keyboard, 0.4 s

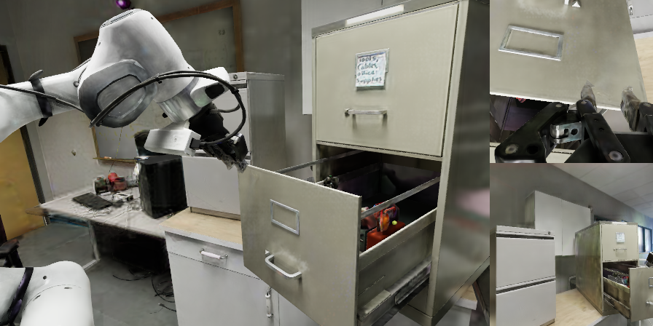R -27 154 602, 44 79 43, -72 2 69, 35. Camera 602, -1 24 97, 100 6 0

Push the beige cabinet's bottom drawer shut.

> d2 f42 w9 i2 e4 l1
